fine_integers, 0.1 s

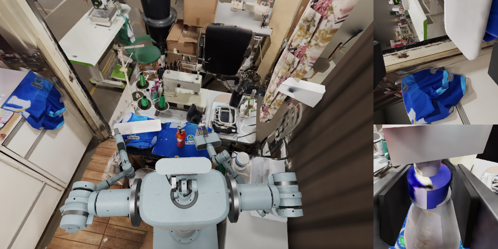R 538 -133 210, 92 17 -35, 18 -98 1, 32. L 510 433 195, 85 38 -35, -39 1 -92, 88. Camera -148 6 1431, 51 -3 -86, -4 -100 1
53755,-13317,20989,-24885,-2357,-17303,3230,51020,43313,19519,-15727,12155,-6491,8752

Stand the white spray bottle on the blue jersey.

53775,-13325,20525,-24880,-2395,-17287,0,51188,43338,19711,-15769,12127,-6507,8764
